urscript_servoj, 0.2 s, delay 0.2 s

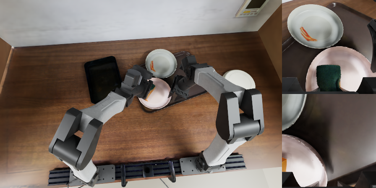R joints 4 111 73 -46 -14 30, 326 -162 39, 8 26 -96, -41 -87 -27, 37. L joints -31 110 62 6 14 2, 377 -25 48, 49 -58 -66, -67 -73 14, 37. Camera 69 21 787, 37 -3 -93, -9 -100 -1
servoj([0.0660, 1.9419, 1.2713, -0.7951, -0.2507, 0.5158]) # right
rq_move(126) # right
servoj([-0.5404, 1.9190, 1.0749, 0.1007, 0.2507, 0.0312]) # left
rq_move(128) # left

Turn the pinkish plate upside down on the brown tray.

servoj([0.0841, 1.9807, 1.2578, -0.7315, -0.2396, 0.5330]) # right
rq_move(143) # right
servoj([-0.5496, 1.9229, 1.0838, 0.1361, 0.2761, 0.0438]) # left
rq_move(142) # left
